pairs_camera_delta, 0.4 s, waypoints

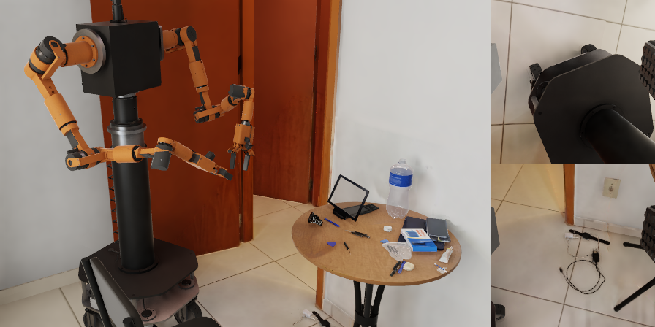R -83 44 1923, 55 35 76, 73 23 -64, 73. L -30 25 2183, -16 99 3, -69 -9 -71, 72. Base. Camera 898, 0 -94 -34

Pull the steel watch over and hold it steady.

R: position x=+0 y=+0 z=+0 rotation rx=-0.1 ry=+0.0 rz=+0.0 | L: position x=+0 y=+0 z=+0 rotation rx=+0.0 ry=+0.0 rz=+0.0 | base forward=+18 left=+6 turn_left=-0.8
